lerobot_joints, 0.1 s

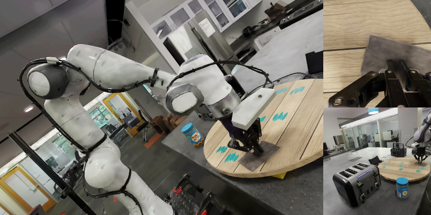R joints -9 4 -27 -143 7 147 -133, 380 -271 71, 1 3 -100, -100 -1 -1, 15. Camera 112 -680 432, 27 95 -15, 72 -30 -62
{"j1.pos": -9.1, "j2.pos": 4.4, "j3.pos": -26.5, "j4.pos": -143.2, "j5.pos": 6.6, "j6.pos": 146.8, "j7.pos": -133.0, "grip.pos": 17}

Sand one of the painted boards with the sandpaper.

{"j1.pos": -8.8, "j2.pos": 4.1, "j3.pos": -26.3, "j4.pos": -143.9, "j5.pos": 6.3, "j6.pos": 146.0, "j7.pos": -132.6, "grip.pos": 16}
